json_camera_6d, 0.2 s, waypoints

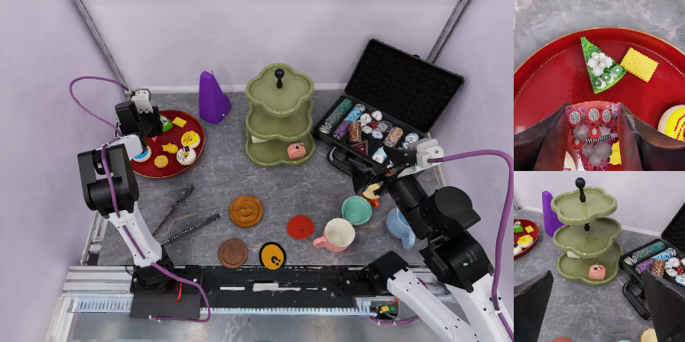R 245 -34 671, -36 -83 43, 93 -31 18, 87. L -363 -167 1105, 0 -50 87, 100 -4 -3, 41. Camera 954, -3 -49 -87
{"right": {"position": [0.245, -0.034, 0.671], "rotation": [0.019, -0.468, -0.883, 0.934, -0.308, 0.184], "gripper": 0.087}, "left": {"position": [-0.363, -0.167, 1.105], "rotation": [-0.045, -0.865, -0.500, 0.999, -0.036, -0.026], "gripper": 0.041}}

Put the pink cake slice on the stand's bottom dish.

{"right": {"position": [0.245, -0.034, 0.671], "rotation": [0.020, -0.468, -0.884, 0.934, -0.308, 0.184], "gripper": 0.087}, "left": {"position": [-0.351, -0.166, 1.099], "rotation": [-0.046, -0.861, -0.507, 0.999, -0.042, -0.019], "gripper": 0.029}}
